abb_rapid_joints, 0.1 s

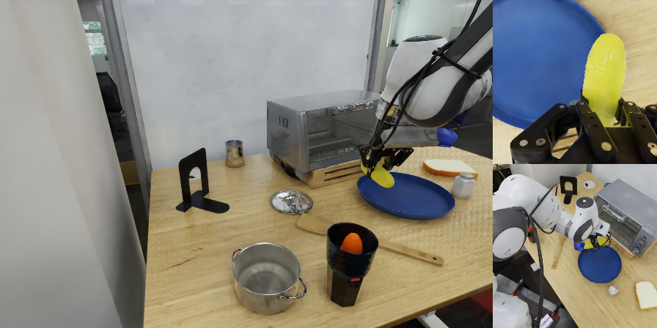R joints 12 11 -27 -138 -4 159 34, 523 -152 82, 14 -14 -98, 71 70 0, 33. Camera 304 548 417, 66 -63 -42, -70 -72 -3
MoveAbsJ [12.3,11.0,-27.0,-137.8,-3.9,159.0,34.0], vmax, fine, tool0;
g_MoveTo 33.2;

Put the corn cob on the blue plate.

MoveAbsJ [13.2,13.8,-29.1,-136.7,-4.9,160.3,41.3], vmax, fine, tool0;
g_MoveTo 0.4;
